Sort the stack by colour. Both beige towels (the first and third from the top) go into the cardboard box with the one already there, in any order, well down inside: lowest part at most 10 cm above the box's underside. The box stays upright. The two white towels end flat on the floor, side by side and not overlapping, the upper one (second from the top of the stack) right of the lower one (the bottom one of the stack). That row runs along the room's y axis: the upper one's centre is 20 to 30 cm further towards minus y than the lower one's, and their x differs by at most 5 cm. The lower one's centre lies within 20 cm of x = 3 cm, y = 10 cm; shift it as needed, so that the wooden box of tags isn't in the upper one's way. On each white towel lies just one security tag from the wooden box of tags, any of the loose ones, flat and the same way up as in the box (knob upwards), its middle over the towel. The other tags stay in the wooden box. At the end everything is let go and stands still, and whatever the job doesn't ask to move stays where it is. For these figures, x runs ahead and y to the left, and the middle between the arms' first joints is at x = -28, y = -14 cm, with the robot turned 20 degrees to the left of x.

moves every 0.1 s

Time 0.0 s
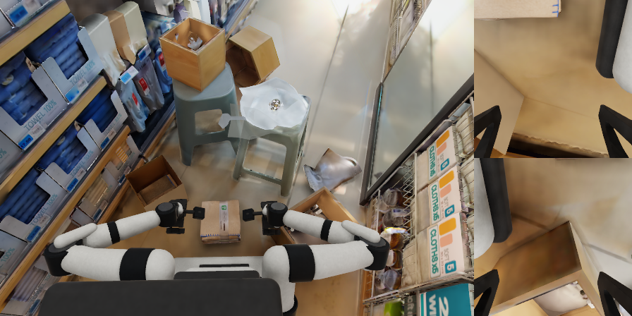C556 R534776351500600499500501600090e589687300 L443773353499600501500501400089e389687300

L505503502500500499460
L508507504500500498460
L522516511500500495460
L530523516499500493476
L543532519499500491492e517535532
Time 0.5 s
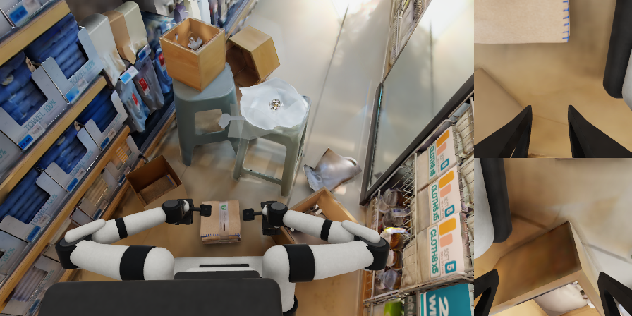C556 R534776351500600499500501600090e589687300 L452779359507600501500501400032e391695307

L550536521499500489500e521541532
L554536524500501488500
L555539521499501488500
L546536518499501490500
L541531515499501491500
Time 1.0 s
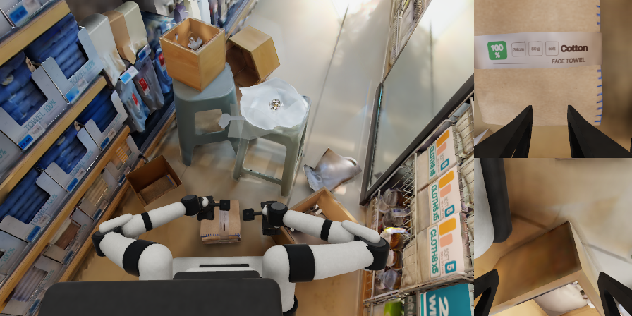C556 R534776351500600499500501600090e589687300 L476797369525597499500499400031e402715318

L528520512500501494500
L518513507500500497500
L508506504
L502503503
L499501502
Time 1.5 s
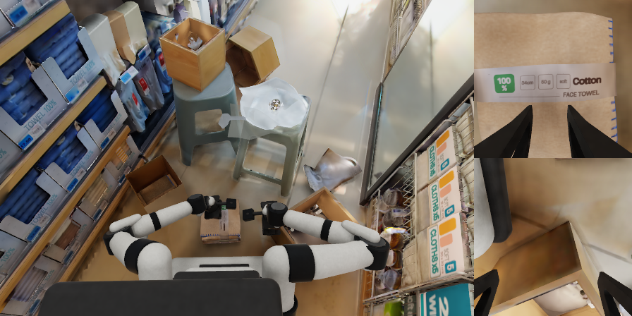C556 R534776351500600499500501600090e589687300 L482801372529596499500499400031e407721321

L499501502
L499501502
hold
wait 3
L500506500
L500512501
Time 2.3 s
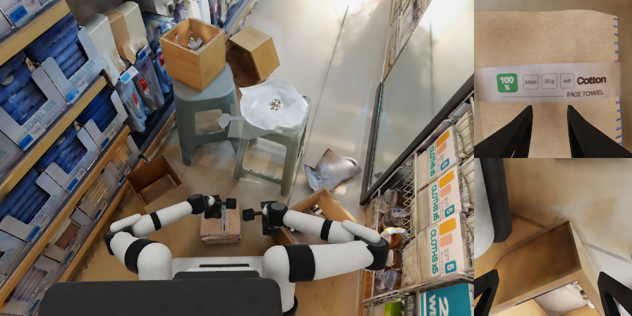C556 R534776351500600499500501600090e589687300 L482802373529596500500500400031e407722321

L500517501
L501518501
L501514501
L501510500500501499500
L501506500500501499468
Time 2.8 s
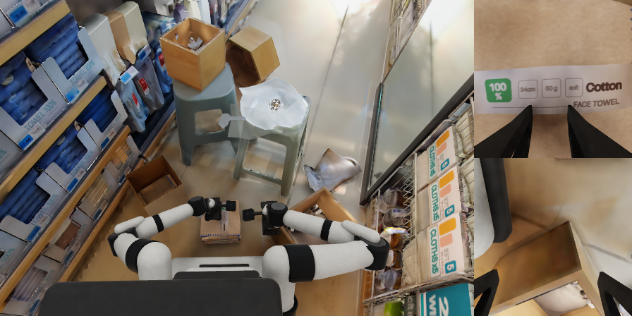C556 R534776351500600499500501600090e589687300 L482809373529596500499500400024e409725320

L500505500500500500468
L500503499500500500482
L500503498499500500491
L500503498499500500491
L500503498499500500491
L500502498
L500502498
L500502498
L500502498
L500498498
L500494498
L499482498
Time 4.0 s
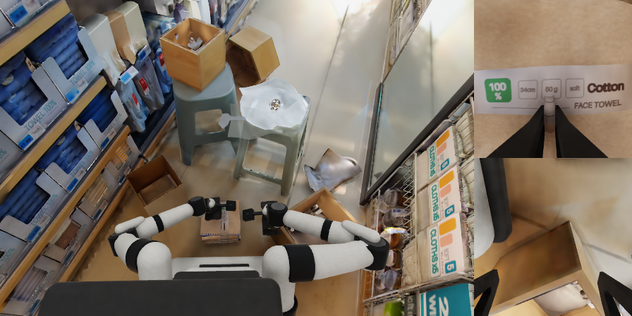C556 R534776351500600499500501600090e589687300 L483809374530595500499500400009e409725321

L500472498
L496459501
L491453502500498501491
L483445508500496501491
L477443511500495501491
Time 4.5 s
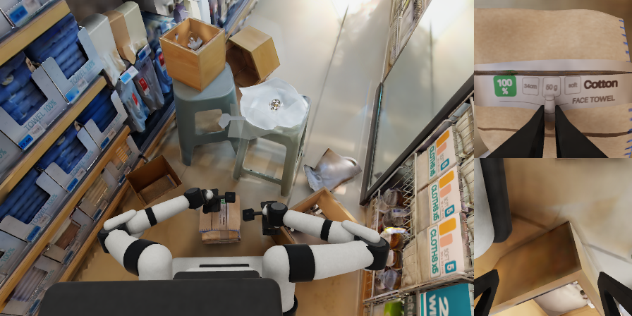C556 R534776351500600499500501600090e589687300 L481787375531595501501500400009e404714321

L465449516500493502491
L459456517500492501491
L449469521499489501491
L444477523499488501491
L439487526499487501491
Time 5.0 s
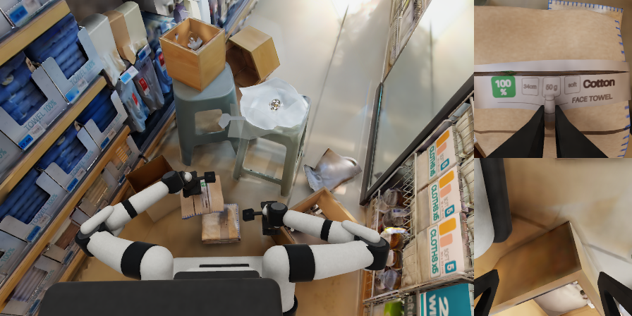C556 R534776351500600499500501600090e589687300 L459770387530595506518501402009e396702316

L435494528499486501491
L434499529498485501491
L436501527498485500491
L438502526498486499491
L439501527499486499491
